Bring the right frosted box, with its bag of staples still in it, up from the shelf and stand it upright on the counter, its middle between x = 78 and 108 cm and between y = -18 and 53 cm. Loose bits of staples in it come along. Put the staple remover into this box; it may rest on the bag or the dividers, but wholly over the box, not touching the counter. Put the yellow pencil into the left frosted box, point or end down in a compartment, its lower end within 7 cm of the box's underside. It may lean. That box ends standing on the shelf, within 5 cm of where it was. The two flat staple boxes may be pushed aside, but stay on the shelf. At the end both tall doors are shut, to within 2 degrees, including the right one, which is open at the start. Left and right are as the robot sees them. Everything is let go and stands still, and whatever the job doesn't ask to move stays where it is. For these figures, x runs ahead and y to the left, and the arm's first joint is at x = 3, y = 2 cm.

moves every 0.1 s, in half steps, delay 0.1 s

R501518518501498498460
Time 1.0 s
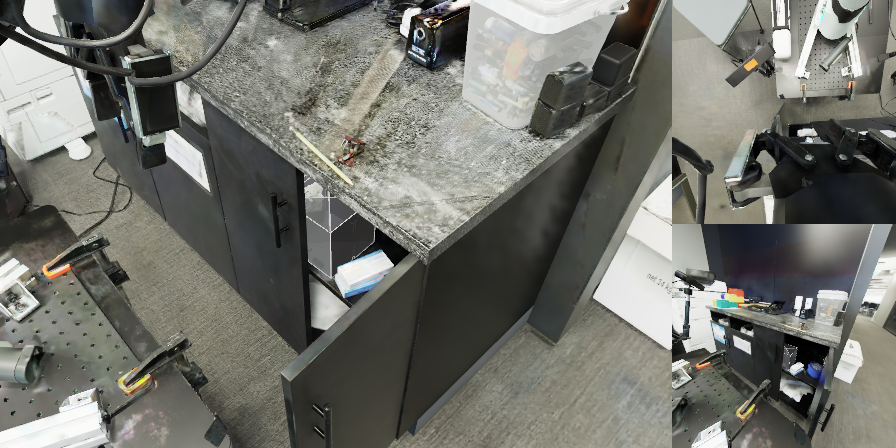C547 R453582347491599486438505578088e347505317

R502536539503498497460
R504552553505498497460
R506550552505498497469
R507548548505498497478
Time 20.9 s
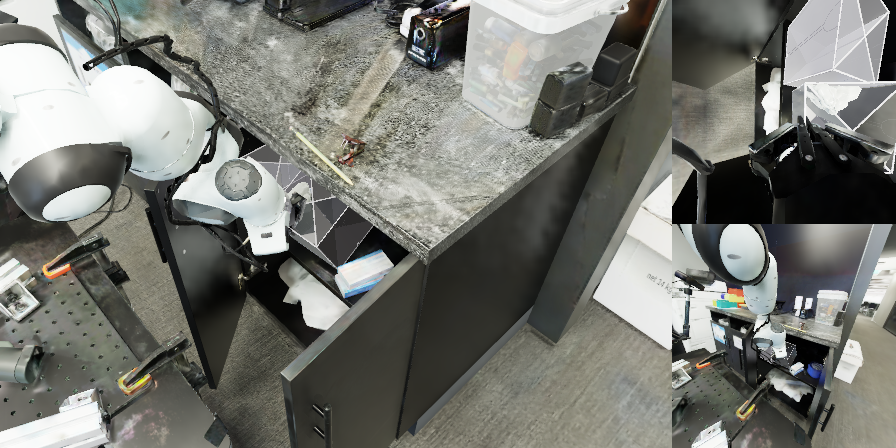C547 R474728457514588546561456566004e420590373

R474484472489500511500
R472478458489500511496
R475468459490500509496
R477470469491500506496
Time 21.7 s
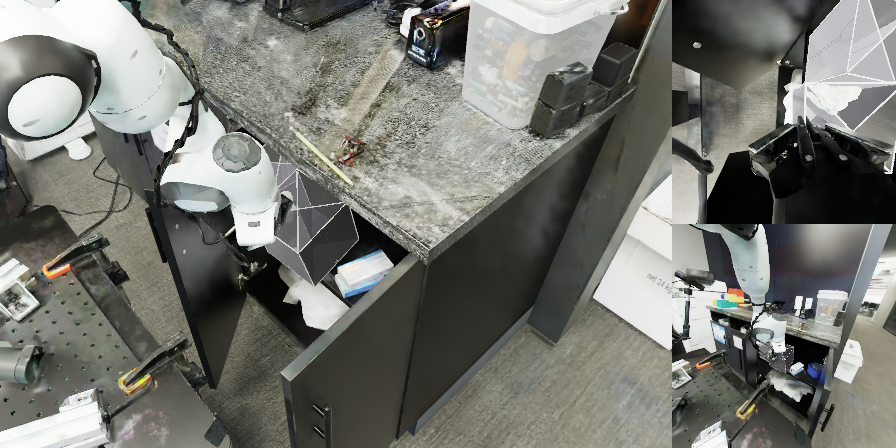C547 R466722447504594535566471570004e415573378

R490488484497500503496
R491486488
R494488491497500503496
R493488489
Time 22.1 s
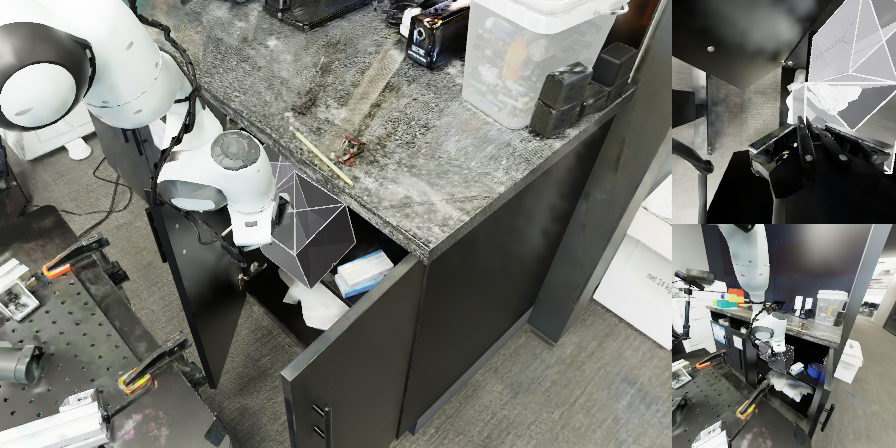C547 R464720444502594533566474570004e414570378

R493488489497498503496
R496492493
R499496496
hold
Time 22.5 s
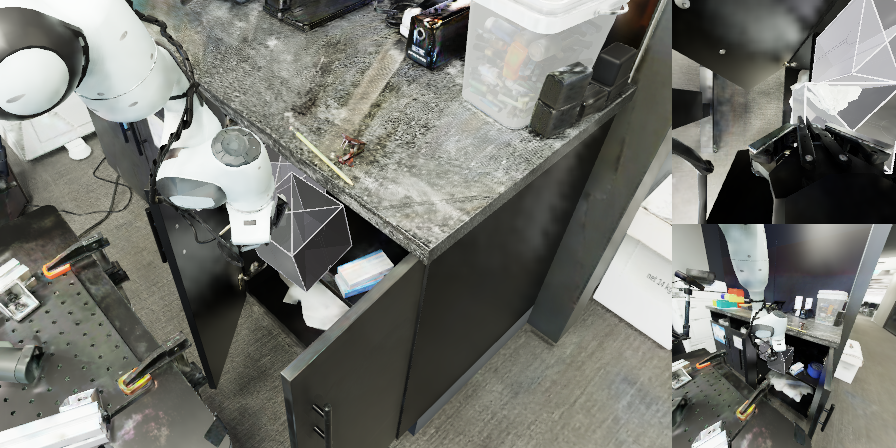C547 R463719442500595532566476571004e413567378

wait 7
R485484483494502502496
R470470465489504505496
R457450449486504508496
R457444447486504508496
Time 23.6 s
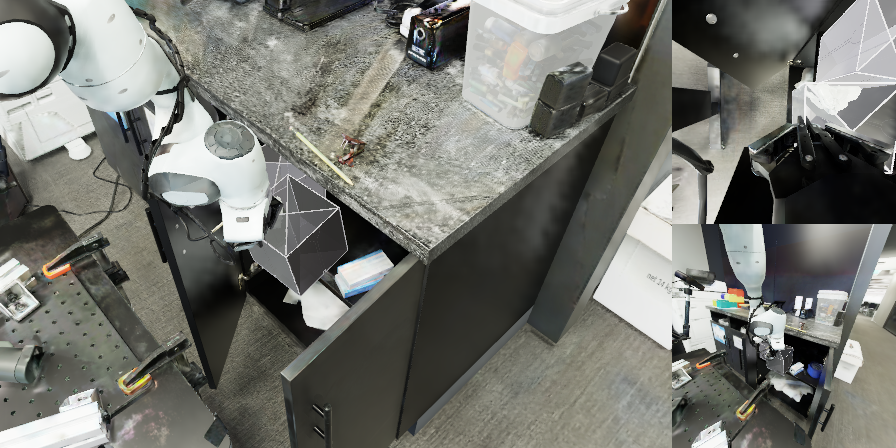C547 R458714437498596526568482571004e409559379

R459432439486504508496
R455420433486504508496
R457406441488502508496
R461402446489502507496
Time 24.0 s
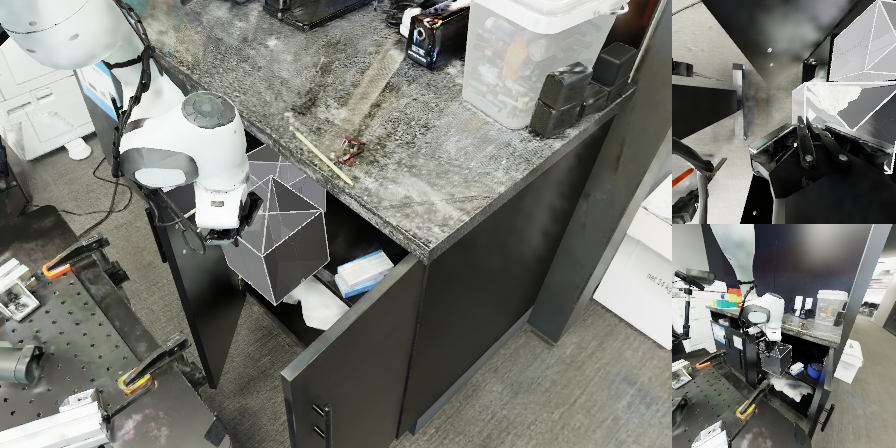C547 R449697425494598517571492570004e399541376

R467400453489502507496
R467398455491500505496
R472392466493500504496
R472392472493500504496
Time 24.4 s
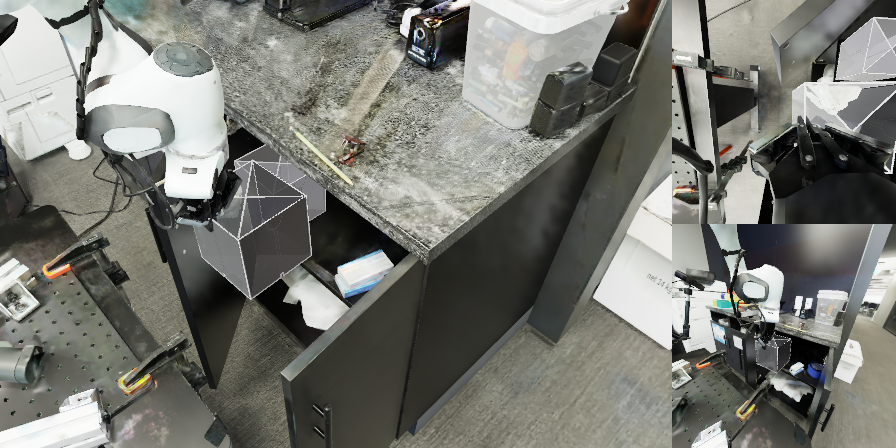C547 R443676416490599512571498570004e387524367

R478390481493500504496
R482388488
R487386499497498503496
R489388505
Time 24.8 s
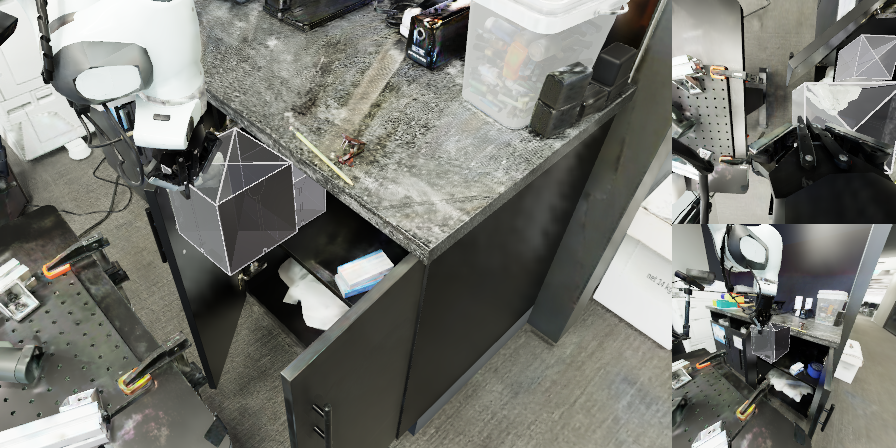C547 R439653414488599509571502571004e376512353

R497390521499496502496
R501392535
R508402552500494500496
R514410560500492500496
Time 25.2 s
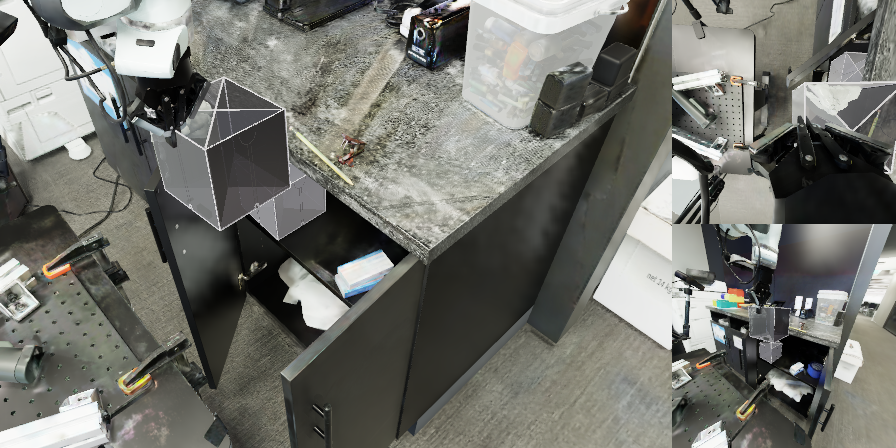C547 R439630421488599509568502573004e371508344

R517434564500494500496
R521450556500494500496
R524468558
R522472560502494501496
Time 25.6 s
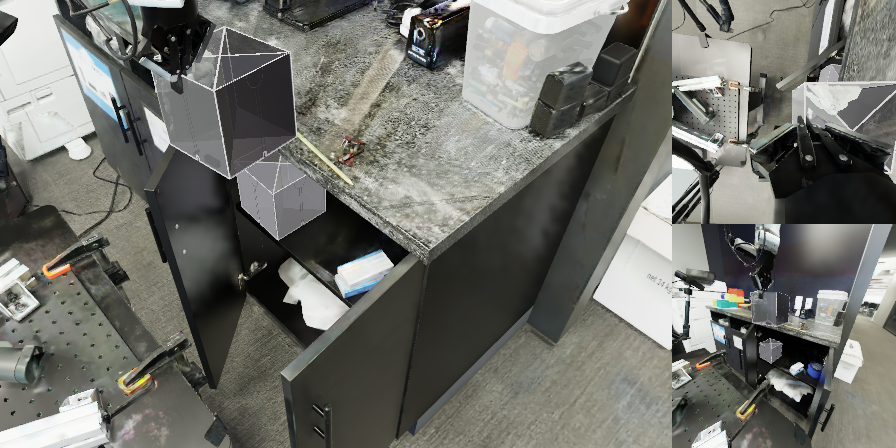C547 R442619433488599509565501576004e372509347

R523476564502494501496
R525482564502492501496
R528488565502492501496
R528492567502494501496
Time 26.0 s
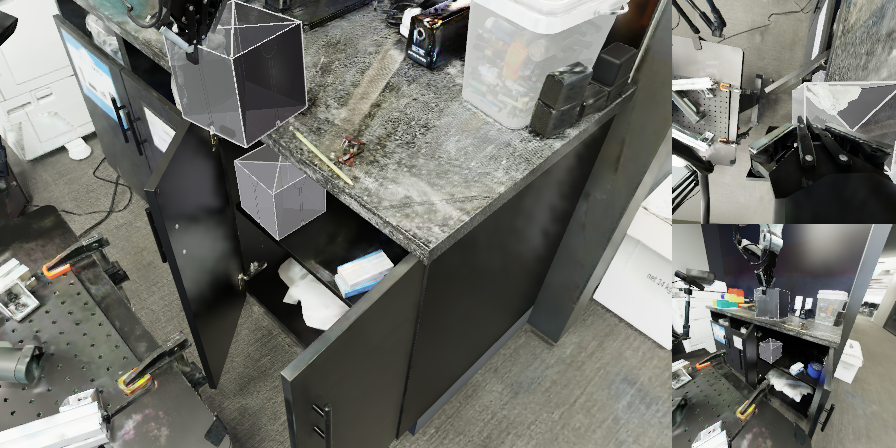C547 R447615446488599510561499579004e376513356

R530500566502494501496
R528504565502492499496
R530510564502492501496e522542558
R529514563502492501496e522546558
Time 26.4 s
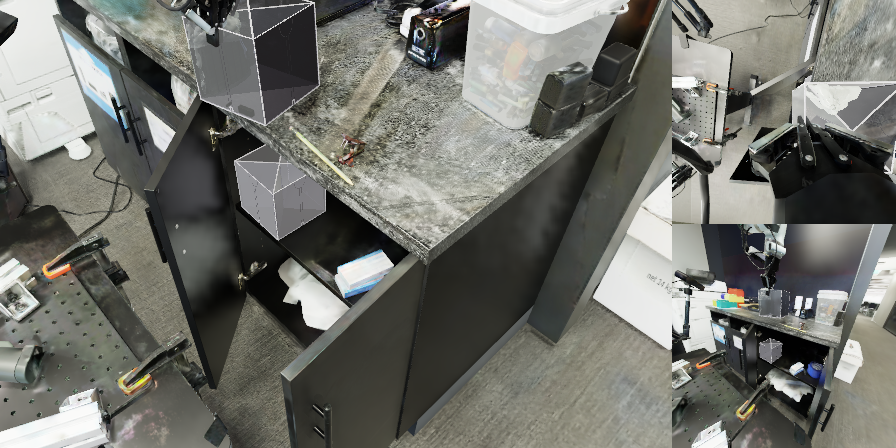C547 R454617460488599511557498582004e382522367

R529520563502490501496
R531524560502490499496
R518514537502494501496
R516512529502494501496
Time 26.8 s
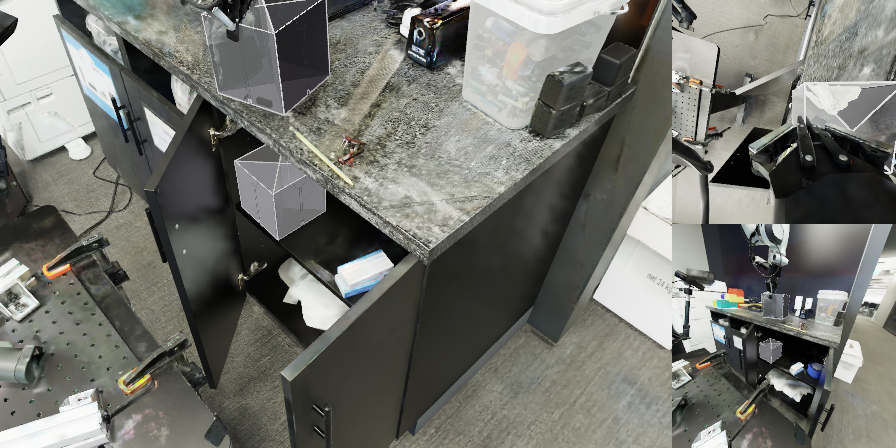C547 R458622469488599512553497585004e386529375

R512514528502492501496
R516522535502492501496
R511520524
R506512513502496501496
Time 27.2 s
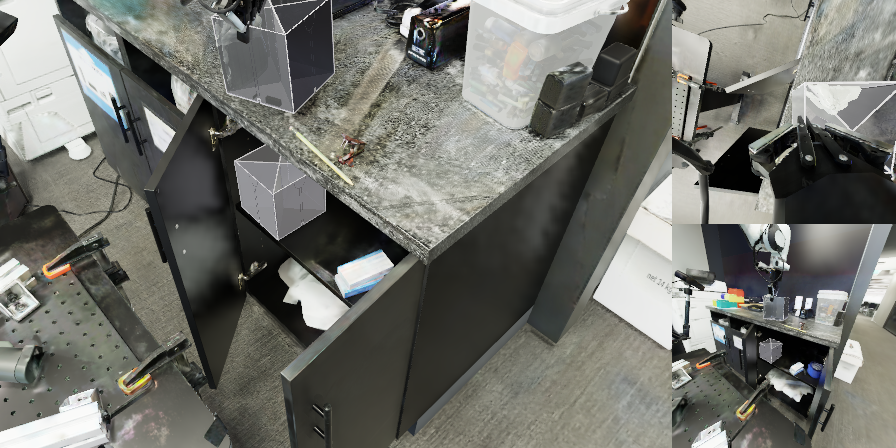C547 R461626474487598512549496587004e389535379

R503506510502494501496
R503514512501494502496
R505518511
R505514511502496501496
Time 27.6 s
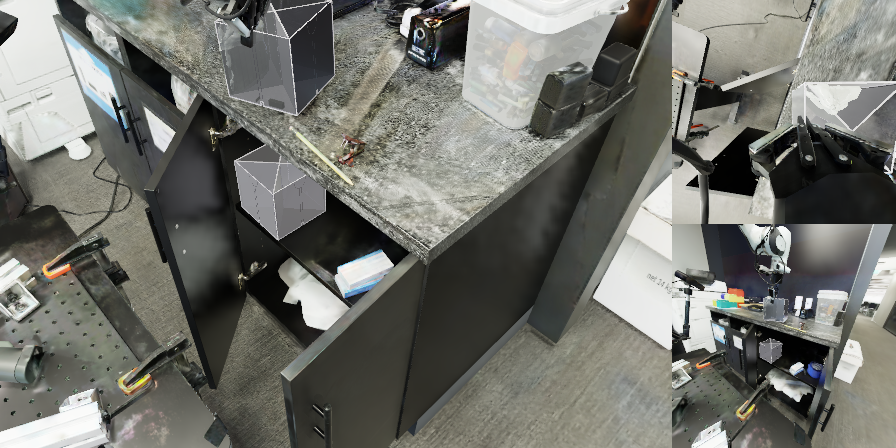C547 R462629475486598512546496588004e390537380

R503508510
R503508510502496499496
R503512510500494500496
R502508508
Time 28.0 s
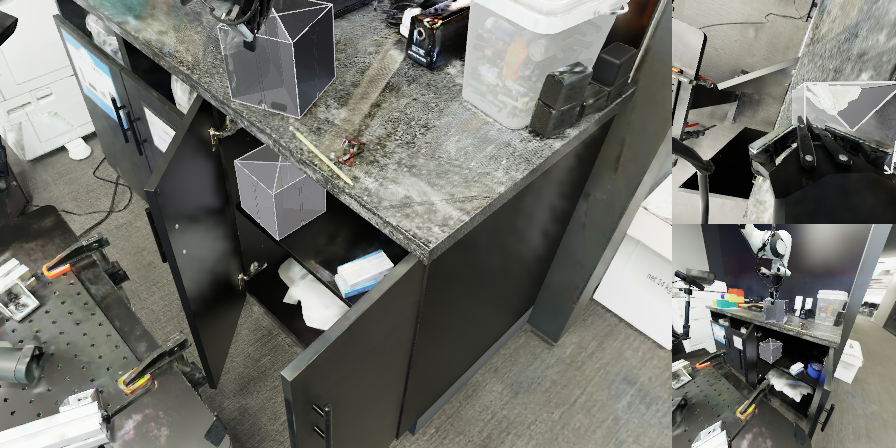C547 R462630477486598512544495590004e391539381

R501506504
R501504502
R501504502
R501504502
R501504502
R501504502
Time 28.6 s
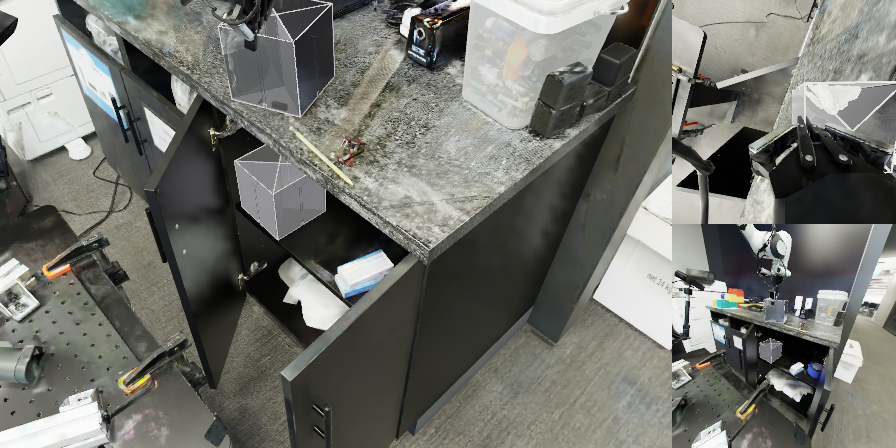C547 R462630477486598512543495590004e392540382

R501504502
R498504501
R498504501
R498504501500500500540
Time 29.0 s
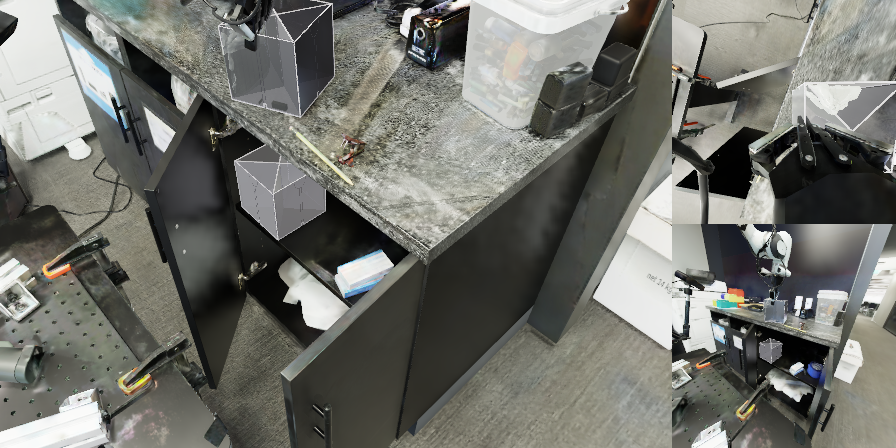C547 R462630477485598512543495590004e392540382

R498504501500500500540
R500482500500500500538
R503452497500500500529
R508434490503490495520
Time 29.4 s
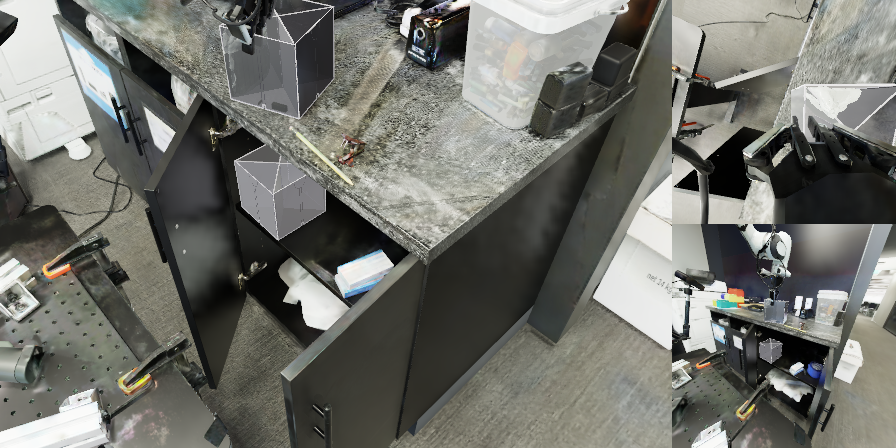C547 R463628478486598513543494590032e391539381

R510440483506480490512
R518456474505472486500
R525464469504468484500
R531470463502466483500
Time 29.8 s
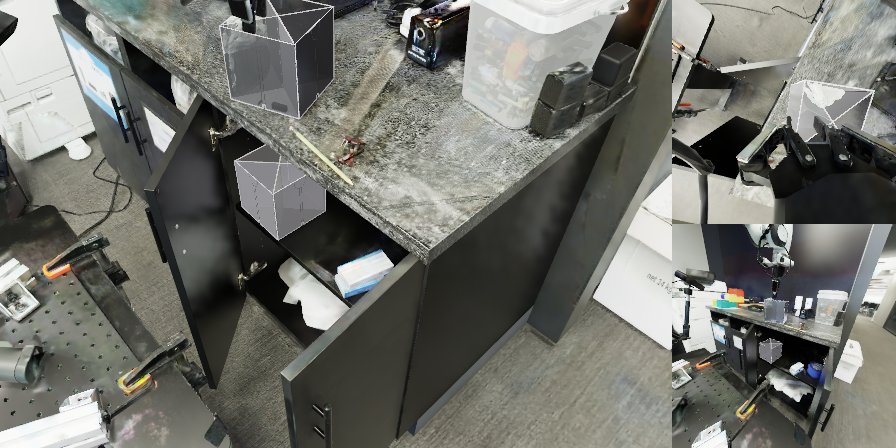C547 R467617474493599514523488596044e390533377

R534476458502466483500
R537490453500466485500
R543498451498468486500
R546512448498470486500
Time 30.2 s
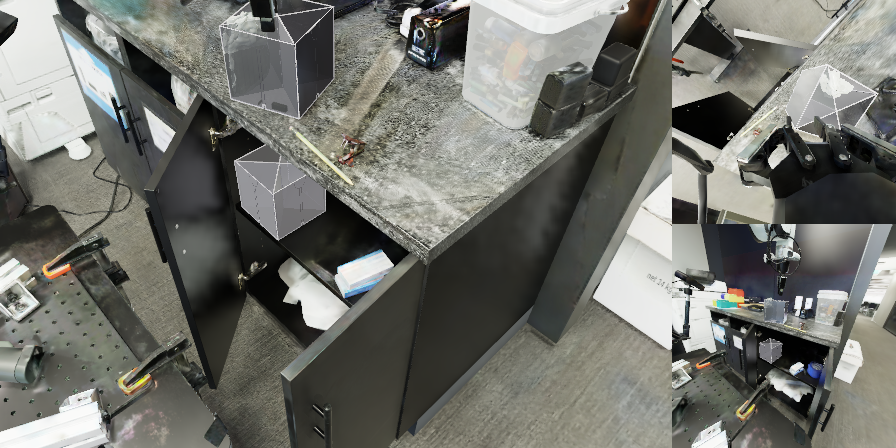C547 R475614465500599514497486599044e389529372

R543518451498470486500
R537526453499472488500
R539528454499474488500
R540532456501476489500
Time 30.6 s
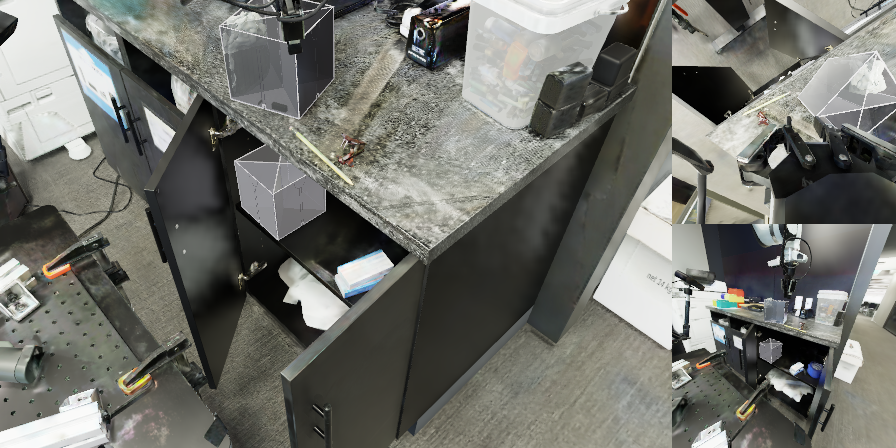C547 R484620455507599514475488596044e391527369

R538532455501476489500
R536534455501476489500
R535534460501476489500
R533534462501474489500
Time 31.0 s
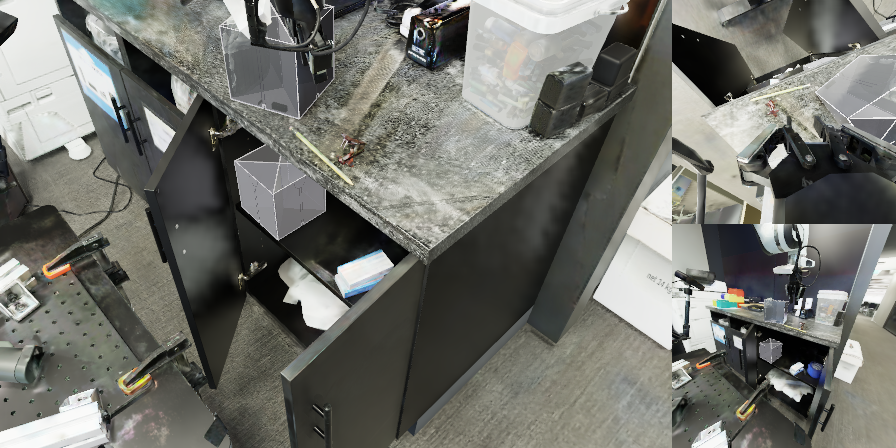C547 R493627446513598516457491590044e393527366

R530530467501476489500
R523522477502484491500
R515518486502484491500
R511516489502484493500
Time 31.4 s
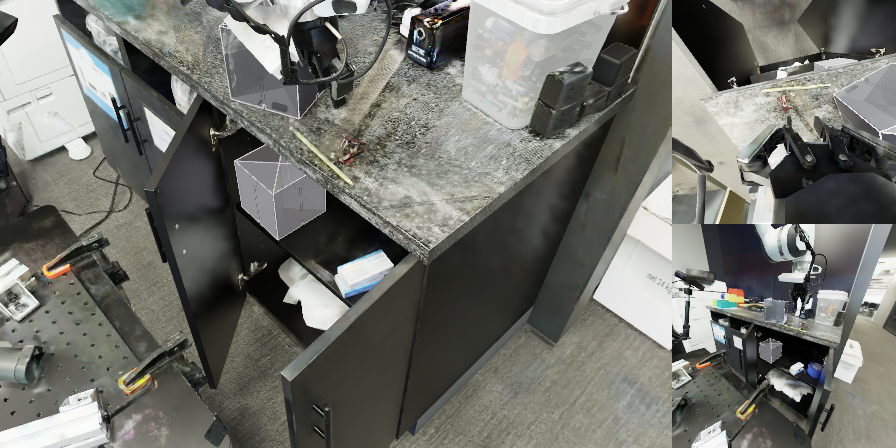C547 R498633441517597519443494582044e396528364

R512516484500486494500
R513512486501488496500
R508508492501490496500
R505504495501494498500
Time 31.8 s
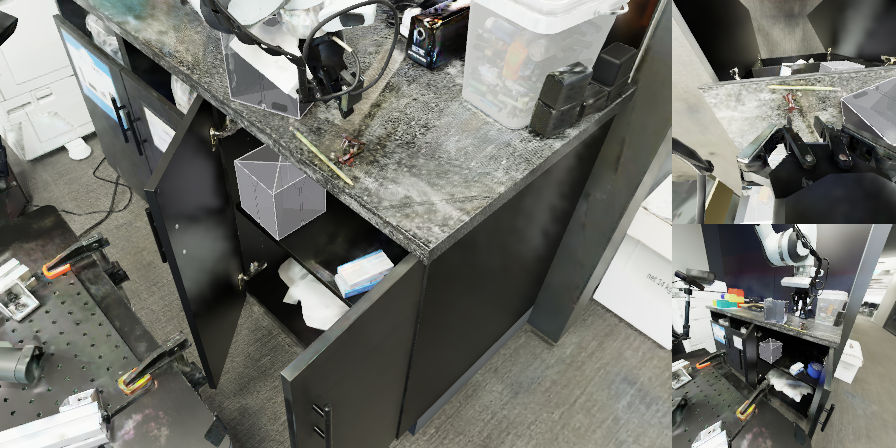C547 R500636439519596521436496577044e397528363

R505506495501490496500
R505506497502484491500
R507510494504480491500
R504508493502484493500
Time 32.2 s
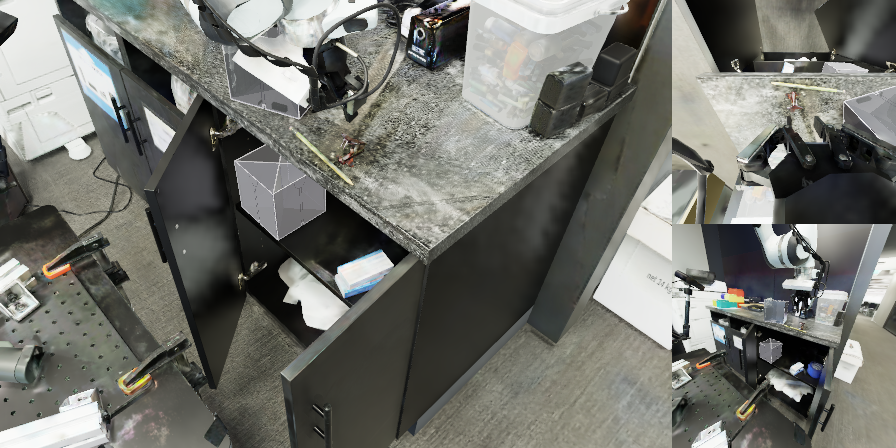C547 R502638438523594524428500569044e398528363

R501500496501494498500
R498496501
R496496501
hold
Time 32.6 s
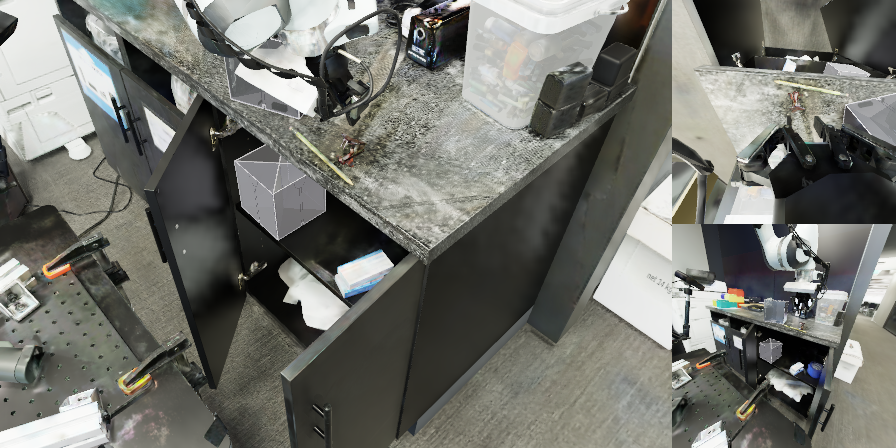C547 R502638437523594525426500567044e399528362

R499496498
hold
hold
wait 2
R502522501500504500522
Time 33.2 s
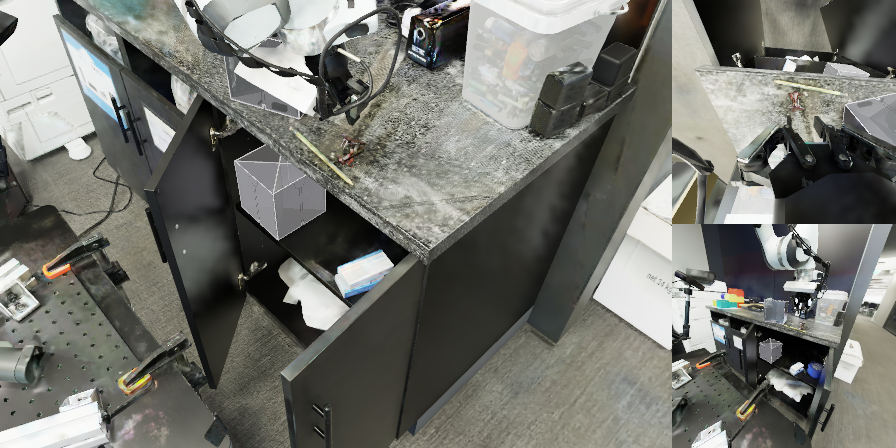C547 R502638437523594525426500567044e399529362

R503544503500510500522
R508558508500510500519
R509548512499506498510
R511532510500504500500
